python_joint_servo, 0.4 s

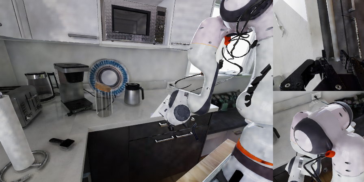R joints -20 18 30 -156 -124 127 66, 427 -17 -11, 61 -48 -64, -59 26 -76, 35. Camera -39 530 437, 82 -48 -32, -49 -87 4
arm.servo_j([-0.342, 0.306, 0.525, -2.729, -2.172, 2.220, 1.148])
arm.gripper.move(0.035)

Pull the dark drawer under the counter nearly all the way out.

arm.servo_j([-0.342, 0.509, 0.395, -2.733, -2.610, 2.007, 1.272])
